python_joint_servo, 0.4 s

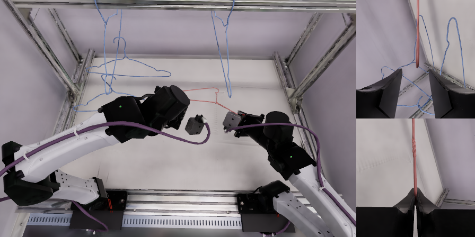R joints 23 40 30 -12 -8 -60, 275 -200 209, 79 49 -36, 55 -32 77, 3. L joints -64 80 87 -55 -33 66, 258 63 323, 74 -26 -63, -55 32 -77, 44. Camera -115 14 853, 49 1 -87, 2 -100 0
right.servo_j([0.398, 0.703, 0.530, -0.205, -0.145, -1.047])
right.gripper.move(0.003)
left.servo_j([-1.115, 1.389, 1.519, -0.956, -0.575, 1.147])
left.gripper.move(0.044)

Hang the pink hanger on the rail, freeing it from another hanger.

right.gripper.move(0.000)
left.servo_j([-1.064, 1.411, 1.472, -0.860, -0.532, 1.175])
left.gripper.move(0.039)
